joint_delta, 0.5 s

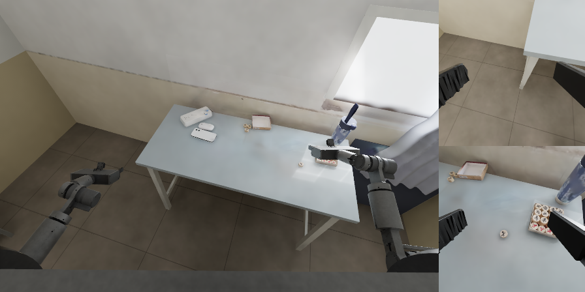R joints 108 -68 -71 -77 14 52 -11, 719 -509 212, 76 1 -65, 2 -100 1, 96. L joints 84 81 -93 -80 11 42 -17, 629 528 132, 74 -1 -68, -3 -100 -1, 96. Torso joints 239. Base. Camera 62 -2 1008, 64 -1 -77, 1 -100 1

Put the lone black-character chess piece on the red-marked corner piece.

B524493523
